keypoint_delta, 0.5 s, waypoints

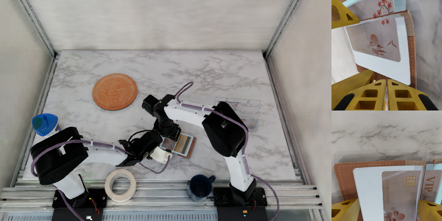R 15 928 417, 3 100 0, 93 -3 -37, 58. L -29 927 393, 34 73 59, -42 68 -60, 0. Camera 944, 1 86 51, 100 -1 0

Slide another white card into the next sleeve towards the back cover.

R504494498483496501493503500 L500512497496509489501504495
